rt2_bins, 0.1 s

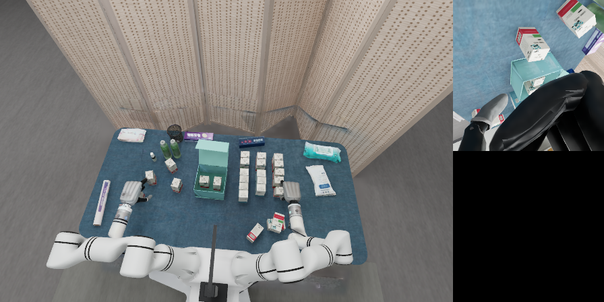R 400 -304 98, 24 47 -85, 96 4 29, 37, tips -20 97 123, -32 132 134, -30 88 80, -45 93 66, -61 88 57. L 314 353 212, 40 -59 -70, 90 11 42, 50, tips -4 85 133, 11 132 144, 18 90 83, 33 90 74, 51 91 69. Camera -86 -44 1317, 50 4 -86, 7 -100 0

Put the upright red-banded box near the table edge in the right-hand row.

0 129 127 125 127 128 128 205 128 128 128 128 128 128 128 128 128 128 128 128 128 128 128 128 128 128 128 128 128 117 128 128 128 128 128 128 128 128 128 128 128 128 128 128 128
